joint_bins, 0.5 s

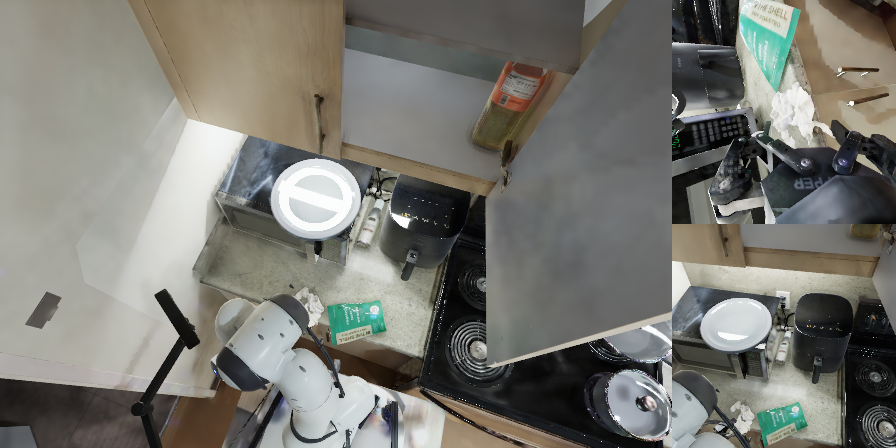R joints 51 23 17 -152 -78 112 86, 275 199 21, 72 -48 -50, -42 27 -87, 89. Camera 17 -13 1474, 41 11 -91, 27 -96 0

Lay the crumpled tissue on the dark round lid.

128 127 128 127 128 129 129 139
